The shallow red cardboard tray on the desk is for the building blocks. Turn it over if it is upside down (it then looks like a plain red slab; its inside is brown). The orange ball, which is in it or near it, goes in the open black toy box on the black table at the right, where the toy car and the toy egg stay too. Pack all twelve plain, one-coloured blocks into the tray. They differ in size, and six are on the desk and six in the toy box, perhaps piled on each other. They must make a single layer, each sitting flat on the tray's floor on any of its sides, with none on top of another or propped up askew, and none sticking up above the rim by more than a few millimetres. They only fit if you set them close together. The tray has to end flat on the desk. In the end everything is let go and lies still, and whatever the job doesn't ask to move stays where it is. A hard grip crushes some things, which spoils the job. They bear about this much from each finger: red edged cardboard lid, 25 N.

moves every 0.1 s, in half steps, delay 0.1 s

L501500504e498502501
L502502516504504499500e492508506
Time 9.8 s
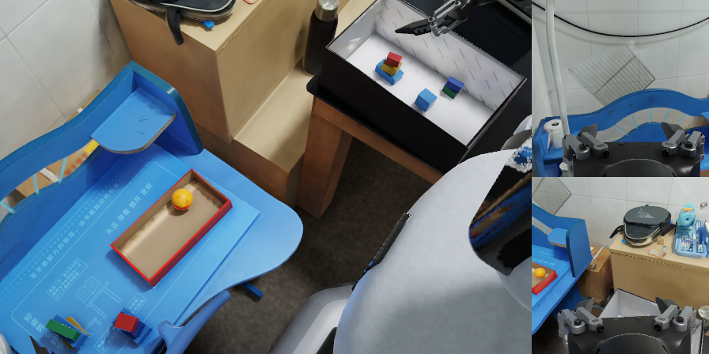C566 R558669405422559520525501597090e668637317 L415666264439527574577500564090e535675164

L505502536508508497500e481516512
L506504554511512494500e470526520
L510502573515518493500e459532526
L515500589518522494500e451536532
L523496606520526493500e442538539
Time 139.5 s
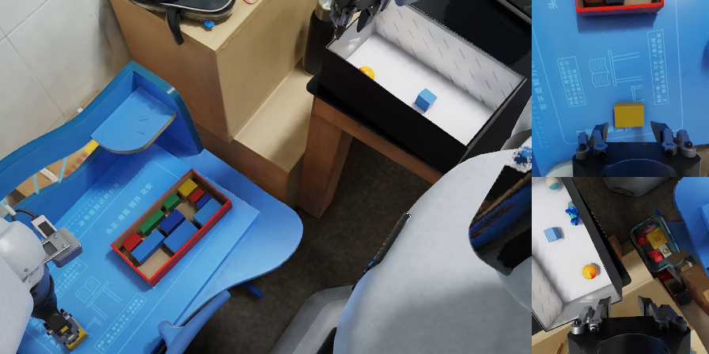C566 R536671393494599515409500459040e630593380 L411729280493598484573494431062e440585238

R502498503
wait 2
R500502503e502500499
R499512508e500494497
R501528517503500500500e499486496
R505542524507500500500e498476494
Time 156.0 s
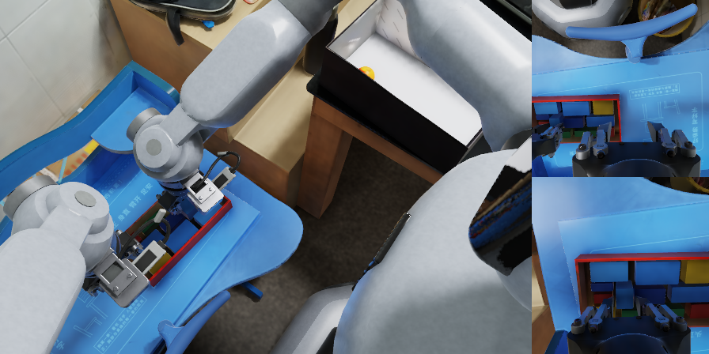C566 R461732338492599508433500426032e530614380 L443699297492599508432501427053e449565222

hold
R498488501
R498476501
R499448506
R502426506e521466514
R511418514
R522422516
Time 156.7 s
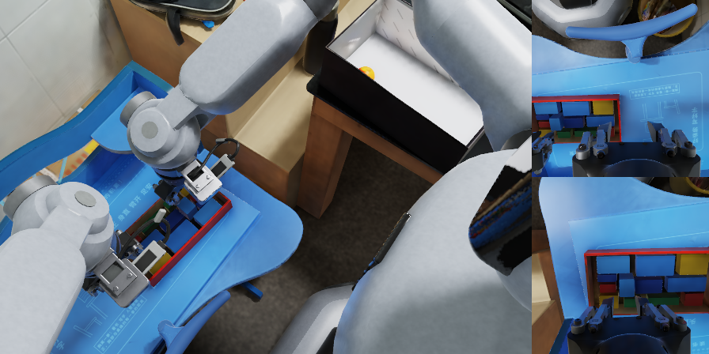C566 R461722339492599508433501426032e532609381 L443699297492599508432501427053e449565222

R522444516
R514464509
R510484503e506472498
R503494500e498478494
hold
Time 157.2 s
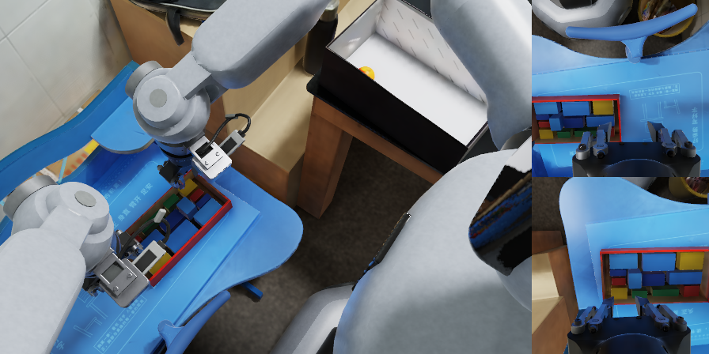C566 R465711342492599507433500426032e538602384 L443699297492599508432501427053e449565222

hold
hold
hold
hold
hold
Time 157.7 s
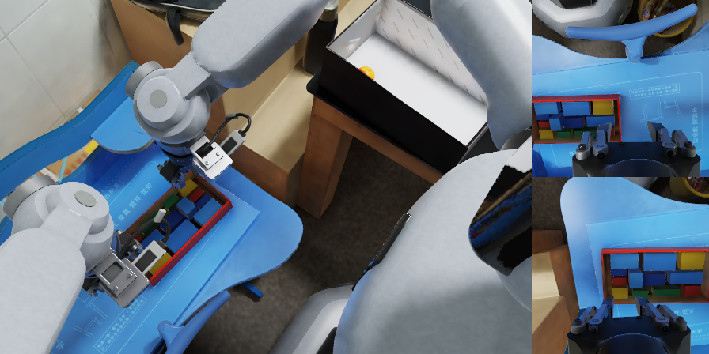C566 R465711342492599508433500426032e538601384 L443699297492599508432501427053e449565222

hold
hold
hold
hold
hold
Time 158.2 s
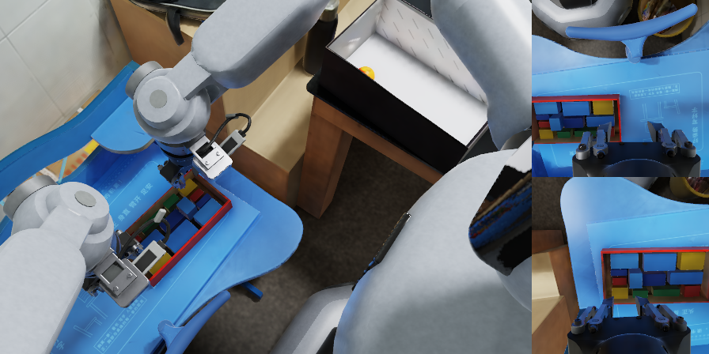C566 R465711342492599508433500426032e538601384 L443699297492599508432501427053e449565222

hold
hold
hold
hold
hold
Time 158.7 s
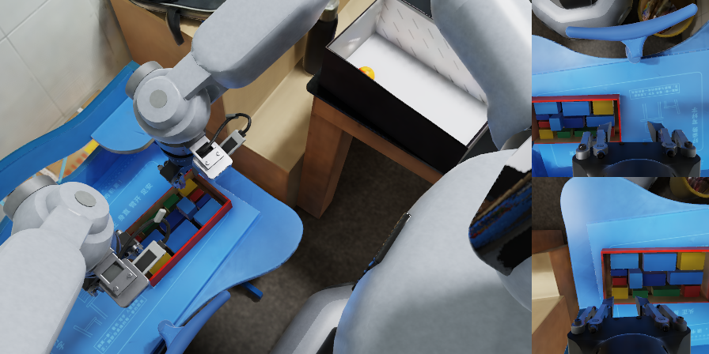C566 R465711342492599508433500426032e538601384 L443699297492599508432501427053e449565222

done
